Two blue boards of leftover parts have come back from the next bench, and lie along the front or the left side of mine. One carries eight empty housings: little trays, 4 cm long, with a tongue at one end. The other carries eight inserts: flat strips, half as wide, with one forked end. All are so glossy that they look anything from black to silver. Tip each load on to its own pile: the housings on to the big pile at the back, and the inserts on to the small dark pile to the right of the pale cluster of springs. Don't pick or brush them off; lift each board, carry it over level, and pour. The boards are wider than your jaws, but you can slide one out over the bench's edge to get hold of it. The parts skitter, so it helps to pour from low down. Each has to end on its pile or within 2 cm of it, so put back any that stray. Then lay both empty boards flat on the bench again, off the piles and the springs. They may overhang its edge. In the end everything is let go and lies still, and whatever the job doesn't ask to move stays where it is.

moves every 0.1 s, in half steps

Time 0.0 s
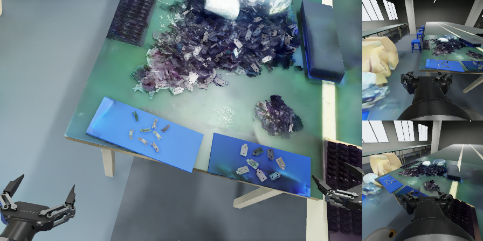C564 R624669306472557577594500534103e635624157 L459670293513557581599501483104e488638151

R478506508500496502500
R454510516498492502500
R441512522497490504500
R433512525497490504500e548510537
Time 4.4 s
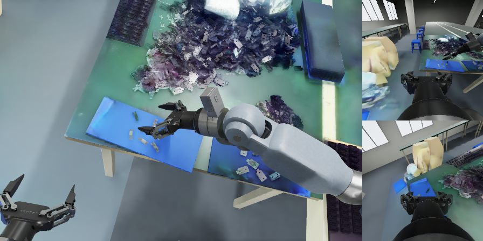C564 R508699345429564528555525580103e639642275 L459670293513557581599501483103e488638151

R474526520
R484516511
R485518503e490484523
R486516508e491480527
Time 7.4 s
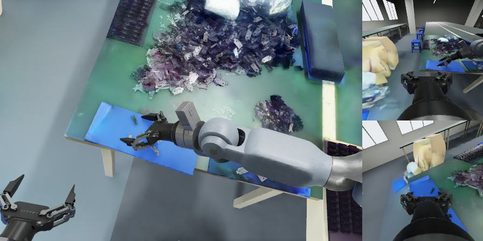C564 R497710339429565529555524580104e632637285 L459670293513557581599501483103e488638151

R492508466
R496508475
R499508482
R499508484
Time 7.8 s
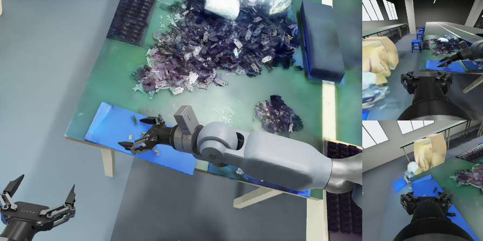C564 R496710337429565529555524580104e632637285 L459670293513557581599501483103e488638151

R503500494
R506494503e505482515
R505468505e511474518
R506444509
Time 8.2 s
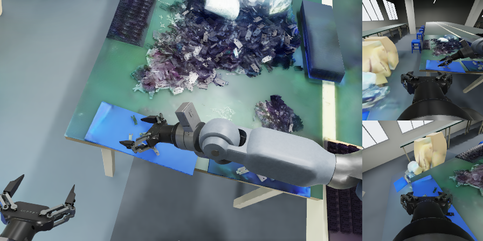C564 R497706337430566527554525580103e633634287 L459670293513557581599501483103e488638151

R501422504
R500414502
R496444499
R496480499
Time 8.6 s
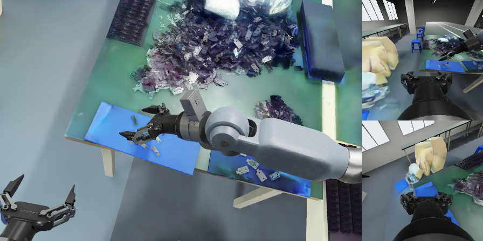C564 R497693338429565528554525580103e635631289 L459670293513557581599501483103e488638151

R503502496
R502502498
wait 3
R506516511500498500500
R510528522500496500500
R516542535500496498500
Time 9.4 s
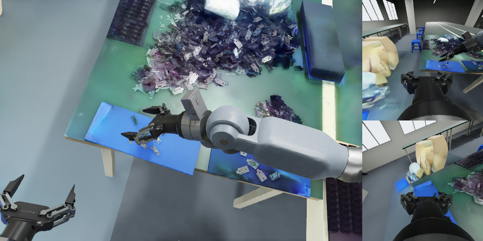C564 R498697340428565525552525582103e635630289 L459670293513557581599501483103e488638151

R512540535e491484517
R509536528502498500500e491486517
R506526521
R505516515
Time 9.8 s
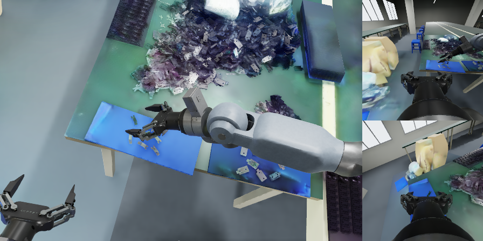C564 R500704344428565525551525582103e634629291 L459670293513557581599501483103e488638151

R499512506
R496514501
R498516500
R498516500
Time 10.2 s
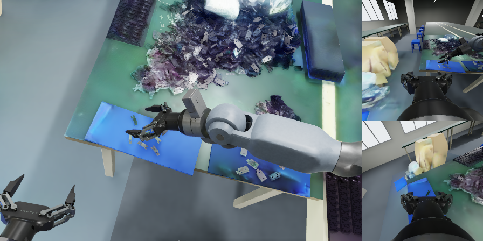C564 R500706345428565525551525582103e633629291 L459670293513557581599501483103e488638151

R498514500e493496507
R496514497e493494507
R498512502
R497506504
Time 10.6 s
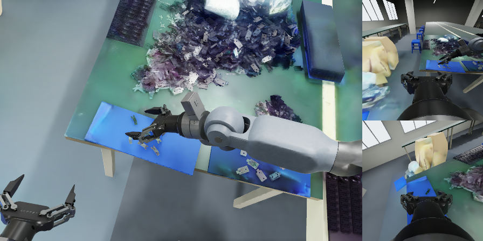C564 R500710345428565525551525582103e632629292 L459670293513557581599501483103e488638151

hold
hold
hold
hold
hold
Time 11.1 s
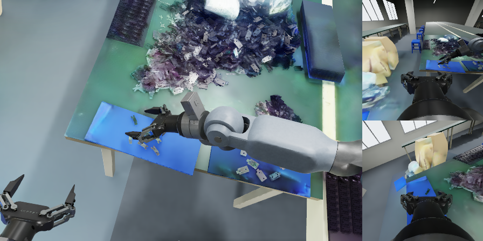C564 R500710345428565525551525583103e632629292 L459670293513557581599501483103e488638151

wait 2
R500502500
R500504500
R500504500
R500506500
R500506500
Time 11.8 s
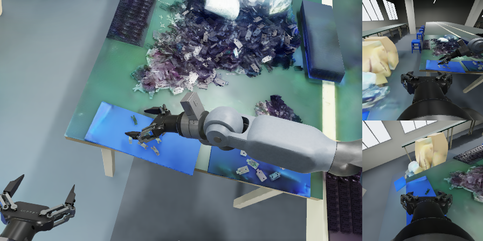C564 R500710345428565525551524583103e632629292 L459670293513557581599501483103e488638151

R500506498
R500504498
R500504500
R500504500
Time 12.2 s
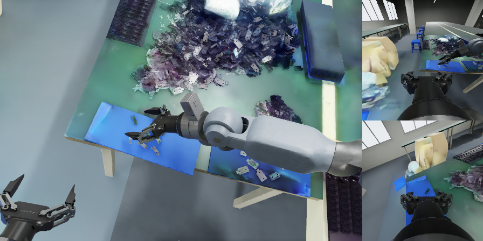C564 R500711345428565525551524583103e631629292 L459670293513557581599501483103e488638151

R500506500
R500506498
R500506498
R502508498
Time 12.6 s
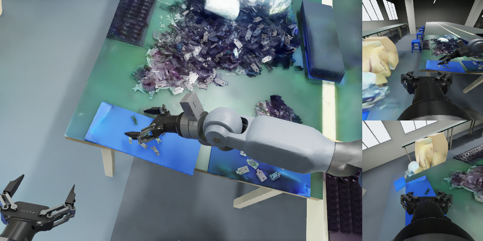C564 R500711346428564525551524583103e631630292 L459670293513557581599501483103e488638151

R502510498
R503510496
R500500500
hold
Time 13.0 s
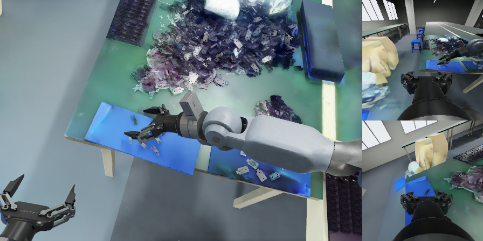C564 R499711346428564525551524583103e631630292 L459670293513557581599501483103e488638151

hold
hold
hold
R499502494
R498502489
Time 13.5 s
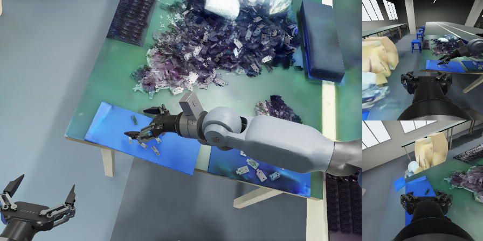C564 R499711346428565525551524583103e631630292 L459670293513557581599501483103e488638151

R495502483
R495502481
R496502479
R495502481
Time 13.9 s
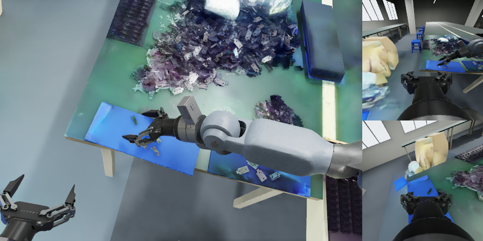C564 R498711343428565526551524583103e631630291 L459670293513557581599501483103e488638151

R496502479
R494502475
R496502479
R497502481
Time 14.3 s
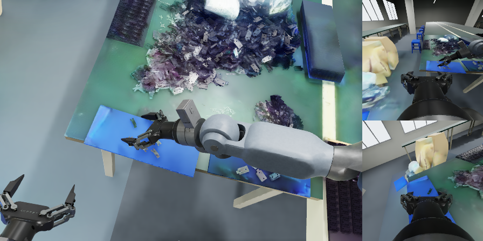C564 R498711341428565526551524582103e631631291 L459670293513557581599501483103e488638151

R495502481
R495504481
R496504479e504512489
R496504477
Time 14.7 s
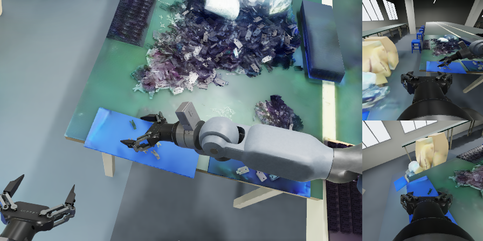C564 R497711339428565526552523582103e631632290 L459670293513557581599501483103e488638151

R496504479
R497504483
R498504487
R498504487
R498504487
R498504487
R500504490
R500504490
R500504490
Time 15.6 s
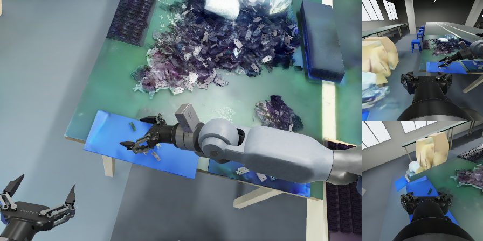C564 R497711338428564526551524582103e632633289 L459670293513557581599501483103e488638151

R502502500 L502506502503506505460
R504500511 L505512505506514509460
R506486513 L507522505508520514460e450466483
R504472511 L507526507509524516465e442462484
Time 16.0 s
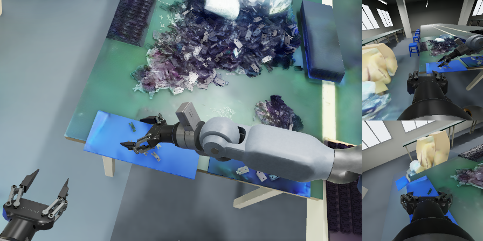C564 R497711337428565524550525583103e632632289 L460671295516553583596510475063e484635149

R504450513 L509534506511526516477
R501434516 L509534508513526517488
R517428517506502503500 L507536505513526517500
R532430512 L506532509515526519500e462496509
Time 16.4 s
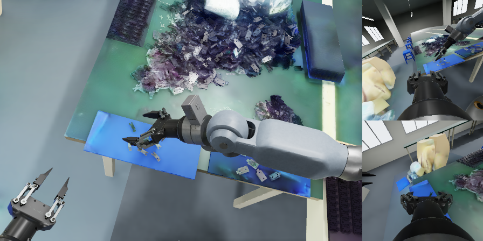C564 R500700337428565524550525583103e637628290 L463677297528546584586528456040e475633150

R555456508504500501500 L506534509515524519500e463500512
R564470505 L506532509515524517500
R544486506 L503522505508514510500
R542490503502498500500 L503522507510514510500
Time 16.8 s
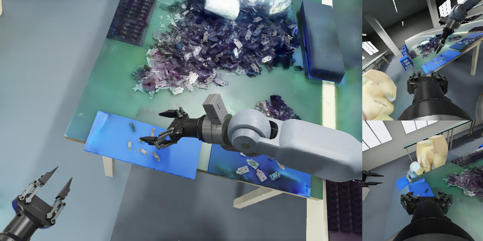C564 R510696336427565523549525583103e647624286 L464682299535541584574542448040e470633153

R557490500 L508524510518522515500
R551496513 L501522506510514510500
R544492506 L501522506510512510500
R557490500502498502500 L508524510518520515500
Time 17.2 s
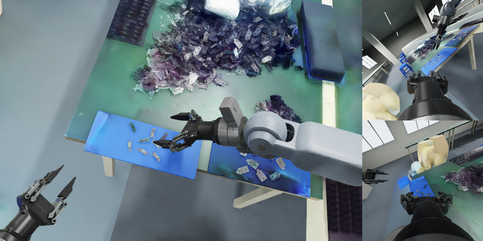C564 R519696335427564522548526584103e654621283 L465685300542537583564553445040e467636156

R550496507 L503520507511514508500
R546494506 L501520508511512508500
R557490500504498501500 L508524510518520515500
R549496509 L503520507512512510500
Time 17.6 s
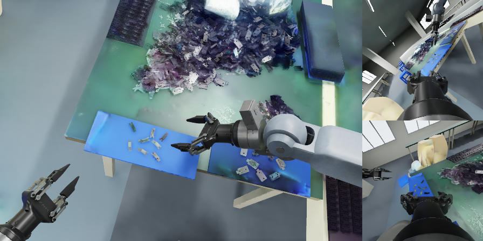C564 R532696333427565521547526584103e662616277 L467690302550531581550566444040e464640161

R546496506 L501520508513512508500
R559492502 L508524510520520514500e440490530
R549496509 L503520509513512508500e429472520
R544496504502500498500 L504526503511514508500
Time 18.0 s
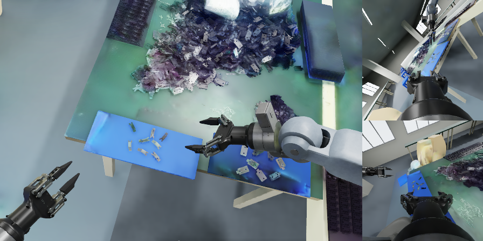C564 R541697333427565522548525584103e667612273 L467692304555526579541574447040e456639165

R557492498 L511532504518520513500
R551496509 L509532495512518512500e356400580
R546494506502498500500 L510538492514518511500e396432591
R559494500 L508540499520520514500
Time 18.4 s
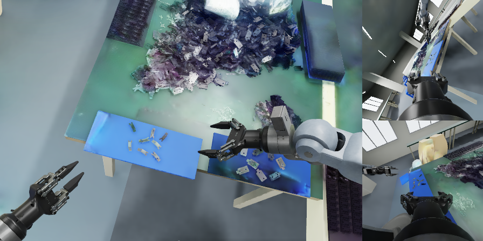C564 R549696330426564519545526585103e672608269 L470696306562520576530583454040e428620181

R552498513e522490469 L502528502512512510500
R551496511e520492469 L501524506515512509500e483506552
R560494503 L506524509522518512500e484516566
R551498509 L496522509515510509500
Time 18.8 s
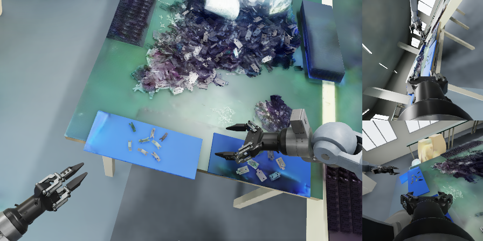C564 R562696329426565519545526585103e678605261 L472701307570515570517592464040e424623194

R548496506504500499500 L496522511515508507500
R563496501 L506530509523516510500e514542545
R554500507 L500520512515510507500
R550502507502500498500 L496522513517508507500
